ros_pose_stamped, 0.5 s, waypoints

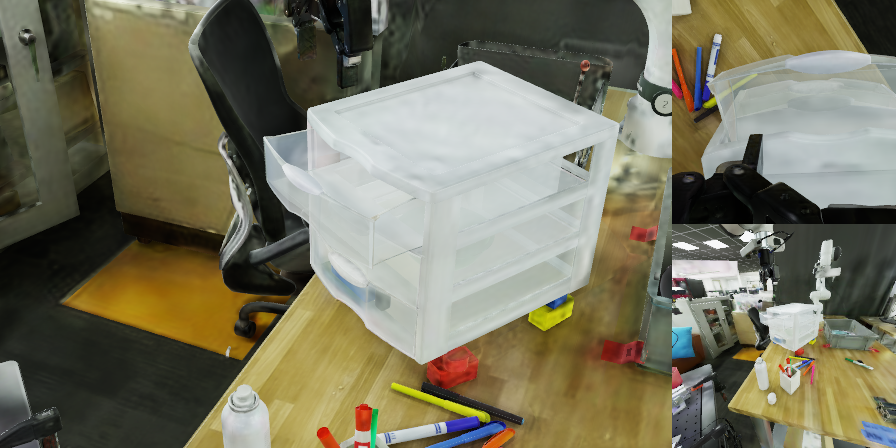R 568 135 418, 0 -1 -100, -4 100 -1, 83. Camera 188 -630 760, 39 75 -53, 89 -46 0
pose: {position: {x: 0.5684, y: 0.1355, z: 0.4185}, orientation: {x: 0.020, y: -1.000, z: 0.003, w: 0.002}}
gripper: {position: 0.0834}

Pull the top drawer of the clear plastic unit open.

pose: {position: {x: 0.5768, y: 0.1497, z: 0.3106}, orientation: {x: 0.053, y: -0.999, z: 0.001, w: 0.004}}
